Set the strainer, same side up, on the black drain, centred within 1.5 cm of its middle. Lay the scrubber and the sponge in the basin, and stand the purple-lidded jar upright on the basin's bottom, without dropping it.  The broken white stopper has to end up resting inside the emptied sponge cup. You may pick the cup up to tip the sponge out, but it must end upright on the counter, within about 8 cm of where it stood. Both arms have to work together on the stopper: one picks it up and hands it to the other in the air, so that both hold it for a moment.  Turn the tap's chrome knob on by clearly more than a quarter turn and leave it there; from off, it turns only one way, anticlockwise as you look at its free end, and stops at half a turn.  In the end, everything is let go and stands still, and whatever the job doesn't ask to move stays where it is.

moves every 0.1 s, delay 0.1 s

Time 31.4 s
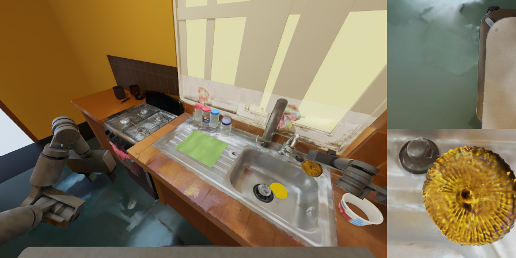C537 R658636357537565566587501450081e660597256 L399633332502600498600498498083e380608296 E500537

R521544504502484498500
R517540506501489498500
R513536508499495499500
R506523511
R504514511
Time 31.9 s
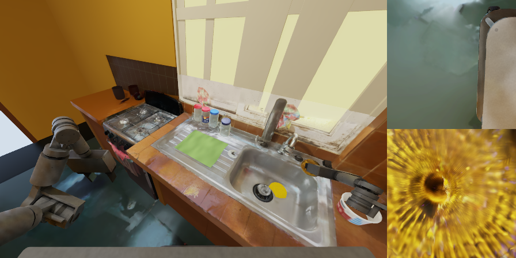C537 R666654361527563573594500466081e662598247 L399633332502600498600498498083e380608296 E500537

R503511511
R504509510
R502506507
R501504504
R500502502500500500486
